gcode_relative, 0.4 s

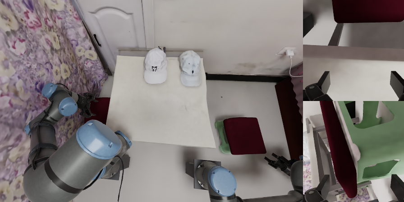R 156 -849 237, 60 78 -18, -29 0 -96, 88. L 332 422 588, 2 -35 -94, 100 8 0, 88. Camera 81 -3 1485, 34 7 -94, 9 -100 -4

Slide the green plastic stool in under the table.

T1 G91 G1 X16.7 Y-24.0 Z-24.3 A-2.9 B22.0 C-7.5 S87.6
T2 G91 G1 X-6.4 Y96.1 Z-37.4 A-3.3 B-0.5 C0.8 S87.6
